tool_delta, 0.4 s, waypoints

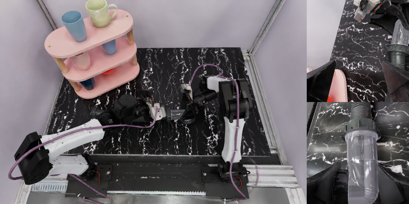R 114 917 453, -90 34 -28, -12 42 90, 63. L -12 737 438, 78 28 56, 24 69 -68, 86. Camera 953, -2 87 50, 100 3 0

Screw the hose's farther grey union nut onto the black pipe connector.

R512506500499506496460 L492517500492498500499
